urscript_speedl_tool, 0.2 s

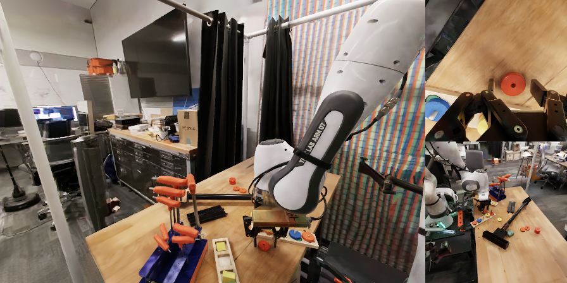R 158 458 460, 1 100 -1, -100 1 5, 51. Camera 474, -1 24 97, 100 2 0

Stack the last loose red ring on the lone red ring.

speedl(in_tool([0.000, 0.000, 0.000, 0.00, 0.00, 0.00]), a=5)
rq_move(90)
